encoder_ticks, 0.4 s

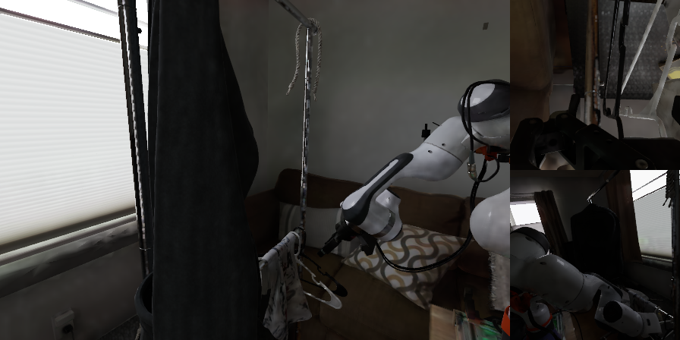R joints -89 45 51 -141 5 196 -63, 508 -282 351, 61 4 -79, -5 100 1, 85. Camera 192 588 838, 59 -79 -19, -80 -60 0
1040,2560,2625,445,2100,4274,1334,85

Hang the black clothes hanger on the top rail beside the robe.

1128,2623,2569,510,2110,4300,1324,42
